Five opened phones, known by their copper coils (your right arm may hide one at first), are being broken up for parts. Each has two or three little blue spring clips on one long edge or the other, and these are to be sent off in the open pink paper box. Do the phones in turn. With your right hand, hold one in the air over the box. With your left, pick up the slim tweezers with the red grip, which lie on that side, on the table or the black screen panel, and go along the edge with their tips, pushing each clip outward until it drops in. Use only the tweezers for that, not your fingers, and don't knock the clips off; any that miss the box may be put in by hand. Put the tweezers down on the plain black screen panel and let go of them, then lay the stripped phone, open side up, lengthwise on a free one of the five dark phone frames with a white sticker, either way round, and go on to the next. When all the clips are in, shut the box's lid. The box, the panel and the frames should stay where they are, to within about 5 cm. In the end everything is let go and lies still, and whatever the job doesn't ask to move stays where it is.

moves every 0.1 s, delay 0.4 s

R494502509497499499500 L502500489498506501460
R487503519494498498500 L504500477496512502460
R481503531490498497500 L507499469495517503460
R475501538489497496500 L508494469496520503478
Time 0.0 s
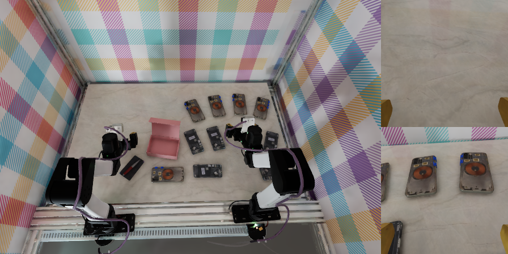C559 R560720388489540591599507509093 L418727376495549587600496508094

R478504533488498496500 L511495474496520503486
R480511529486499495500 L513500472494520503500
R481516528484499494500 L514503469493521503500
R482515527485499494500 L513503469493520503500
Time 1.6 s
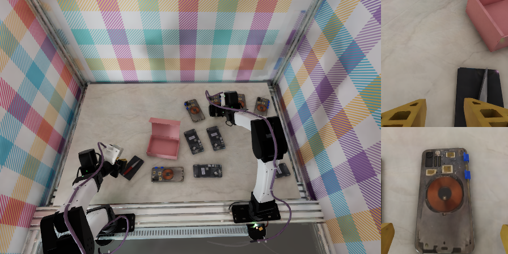C559 R542730420486572568598503518093 L422730342534568565588500453032

R500502501 L509491487500512499500
R501503500 L509490488500511498500
R501502500 L508490489500510498500
L508489490500509498500
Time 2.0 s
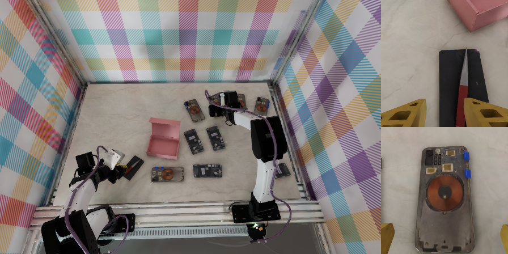C559 R541729420486572568598502518093 L423730337539571558583500444032

L508489491501509498500
L507489494501507498500
L506489496502505497500
L506489499502504497500
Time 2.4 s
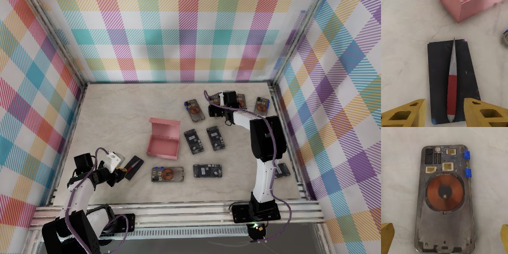C559 R541730420487573567598501518093 L424731333543573553579499438032

L506488500502504497500
L506488500502503497500
L505488501503503497500
L505490501502503497500
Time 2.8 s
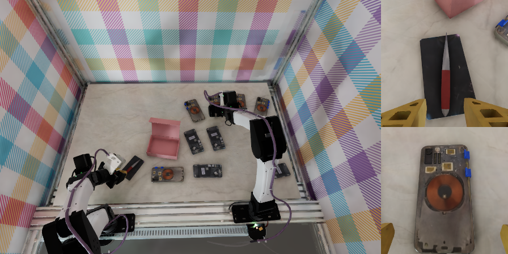C559 R541730420488573567598500518093 L424731331544574551576499435032

L504495500501502497500
L502498499
hold
hold
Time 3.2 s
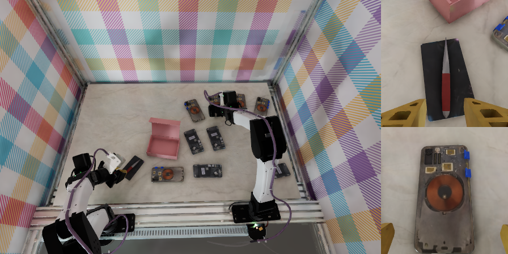C559 R541730420488573567598500518093 L425728332546572552575500434032

hold
hold
hold
R498506505
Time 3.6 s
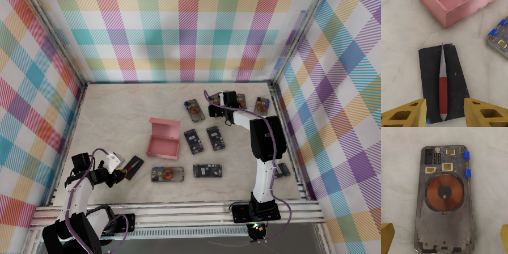C559 R541730420488573567598500518093 L426727332548571552574499433032

R496512509
R496512509
R497512507
R497508507
R497506509504500501500
R497504509504500502500
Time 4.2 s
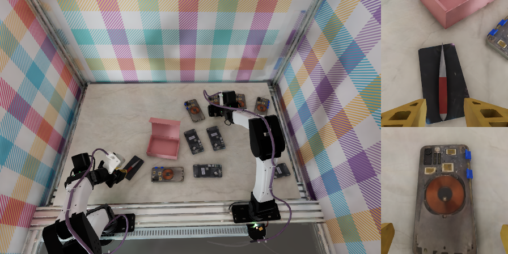C559 R541734421488574566598500518093 L426728332548571551574498433032

R498504508504500501500
R498503507504500501500
R498503506504500501500
R499504505503500501500
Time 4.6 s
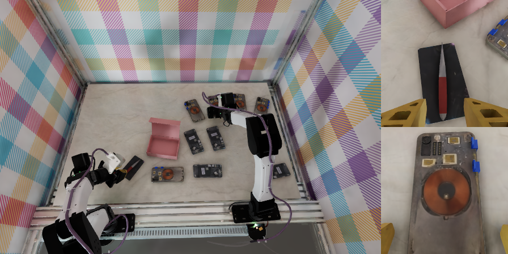C559 R540738422488575565598500518093 L426728332548571551574498433032

R499503504503500501500
R499502503
R499500503
hold
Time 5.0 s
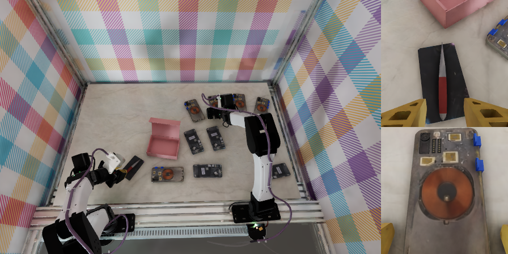C559 R540740423488574566598500518093 L426728332548571551574498433032

hold
hold
hold
hold
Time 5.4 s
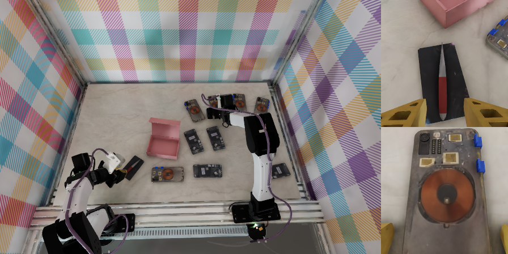C559 R540741423487574567598500518093 L426728332548571551574498433032

R501502498
R501503497
R501504496
R501504496
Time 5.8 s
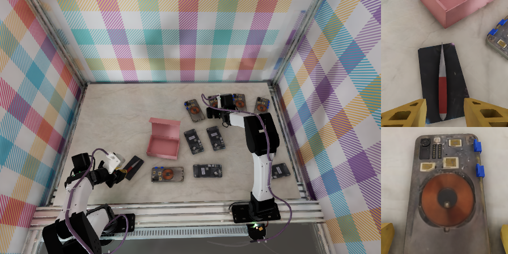C559 R540740424487572568598501518093 L426728332548571551574498433032

R501503497
hold
hold
hold
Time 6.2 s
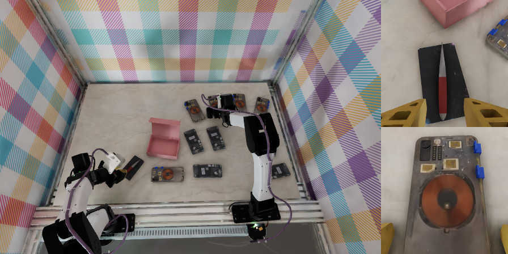C559 R540740424487572568598501518093 L426728332548571551574498433032

R500501500
R500503500
R500503500
R500503500
R500503500
R500503500
R500503499
R500503499
R500503499
R500503498
R500503498
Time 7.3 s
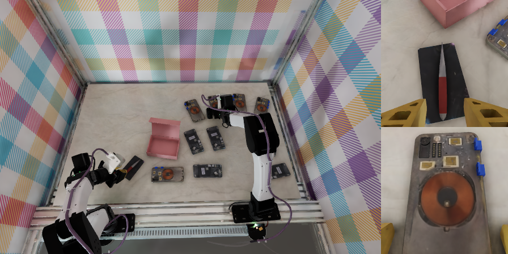C559 R540741424487572568598501518093 L426728332548571551574498433032

R500503498
R500503498
R501503498
R501503498
R500502498
R501502498
R501502498
R501502498
R501502498
R501502498
R501502498
R501502498
R501502498499500500462
R501502498499500500462
R501502498499500500479
R501502498499500500483
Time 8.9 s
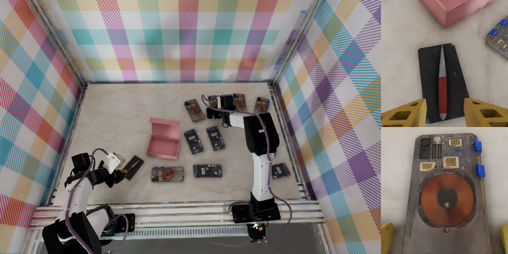C559 R540741424487572569598501518093 L426728332548571551574498433032

R501502499499500500483
R501502498499500500483
R501502498
R501502499
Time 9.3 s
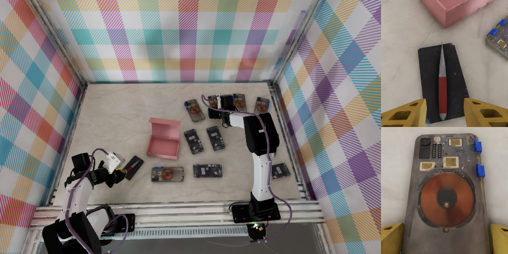C559 R540741424487571569598501518072 L426728332548571551574498433032

R501502499
R501502499
R501502499
R501502498
R501502499
R501502499
R501496499501500500490
R501490499503500500490
R500479493507497501490
R498468487510494502490
R495463475507491501490
R491457470505487501490
R487451469505485502490
R486452482507488502490
R483450483508487503490
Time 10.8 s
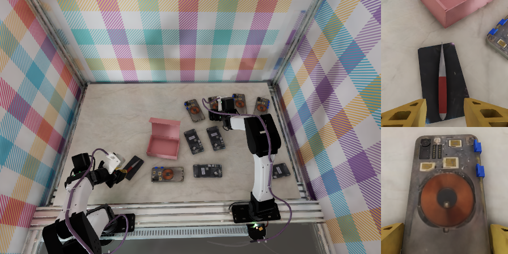C559 R540741420485570570598501520072 L426728332548571551574498433032

R481447481509486504490
R478444473509484504490
R479444483511486505490
R477444485512486506490
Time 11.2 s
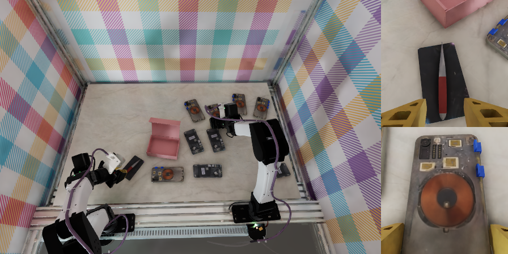C559 R540739407480574564596501529072 L426728332548571551574498433032

R477443485513485506490
R476441478512484506490
R476443487513485507490
R475443486513485507490
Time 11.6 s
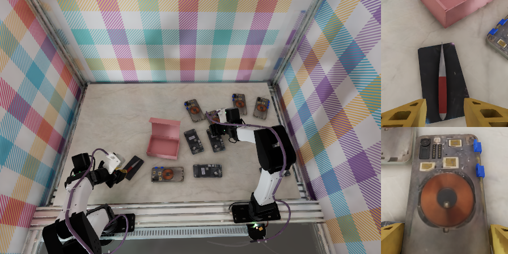C559 R538737395474577557592503538072 L426728332548571551574498433032

R477447483512485507490
R476448474511484507490
R478450483512486507490
R476450483513486508490
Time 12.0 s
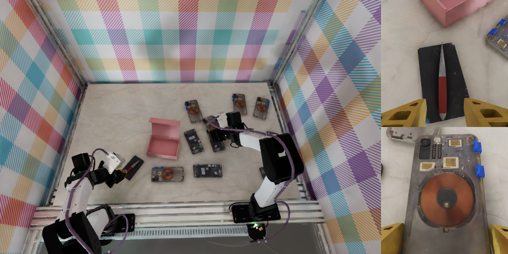C559 R535733385467578552588505548072 L426728332548571551574498433032

R475452480513486508490
R473452472513484508490
R476453482513487509490
R474454483513487509490
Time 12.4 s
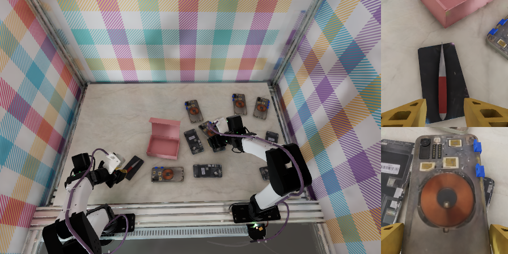C559 R532729374460579547582507557072 L426728332548571551574498433032

R472455482512487509490
R468455473512485509490
R472456482512487509490
R469457485512488510490
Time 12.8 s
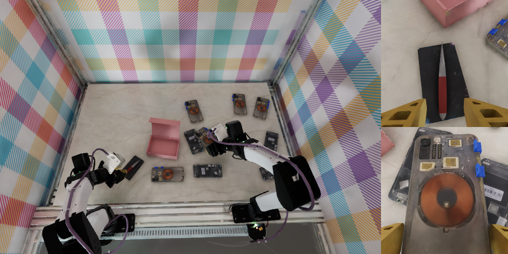C559 R528726363454578542575509566072 L426728332548571551574498433032

R465459485511488510490
R458459480511486510490
R466460488511490510490
R463460496510492511490
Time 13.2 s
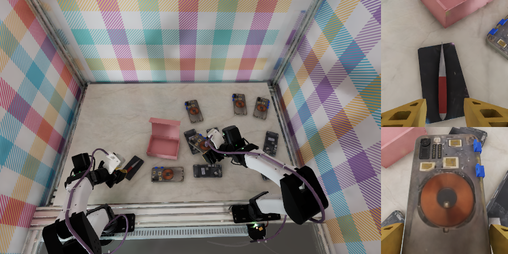C559 R522723353448577537566509574072 L426728332548571551574498433032

R459461501510493511490
R448460500510491512490
R454459507510494512490
R450455518512495514490
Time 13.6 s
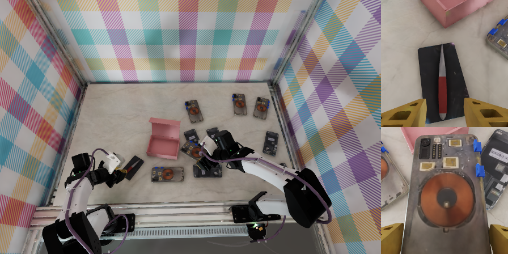C559 R514722345443577529555510583072 L426728332548571551574498433032

R445452525513495515490
R450452526514496516490
R445452524514495517490
R456452522513497516490
